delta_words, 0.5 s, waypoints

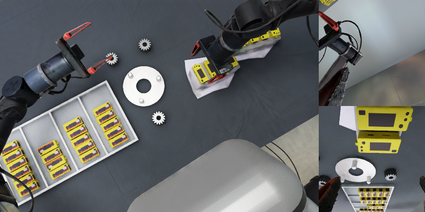R 120 772 249, -32 93 -17, 48 0 -88, 85. L -150 655 276, 85 -12 52, -50 -52 69, 86. Camera 919, 0 98 18, 100 0 0

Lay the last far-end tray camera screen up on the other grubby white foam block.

done
